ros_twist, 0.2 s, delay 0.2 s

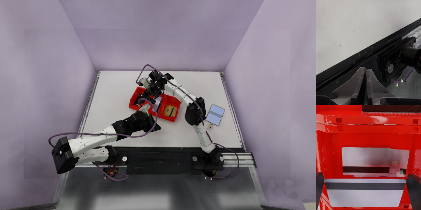R 396 47 134, 17 47 -86, 94 -34 0, 84. L 153 5 176, 42 -72 -55, -15 -65 75, 0. Camera -169 13 969, 52 0 -86, 0 -100 0

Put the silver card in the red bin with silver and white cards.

right_twist: {linear: {x: 0.008, y: -0.002, z: -0.141}, angular: {x: 0.01, y: -0.01, z: 0.00}}
right_gripper: {position: 0.077}
left_twist: {linear: {x: 0.000, y: 0.000, z: 0.000}, angular: {x: 0.00, y: 0.00, z: 0.00}}
left_gripper: {position: 0.024}
